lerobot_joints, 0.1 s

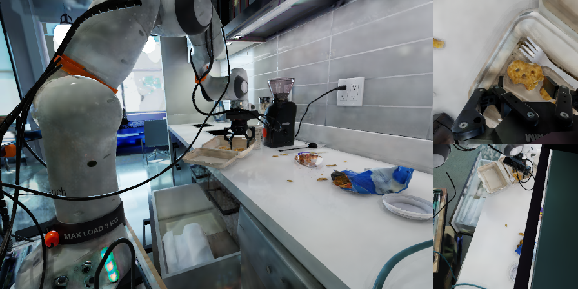R joints 9 33 15 -96 -12 128 -23, 625 257 30, 0 -1 -100, -78 62 0, 69. Camera -15 -466 269, 56 80 -22, 81 -58 -4
{"j1.pos": 9.1, "j2.pos": 33.4, "j3.pos": 15.4, "j4.pos": -95.9, "j5.pos": -11.5, "j6.pos": 127.7, "j7.pos": -23.1, "grip.pos": 82}

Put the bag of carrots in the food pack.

{"j1.pos": 9.0, "j2.pos": 33.4, "j3.pos": 15.6, "j4.pos": -95.6, "j5.pos": -11.2, "j6.pos": 127.5, "j7.pos": -23.4, "grip.pos": 82}
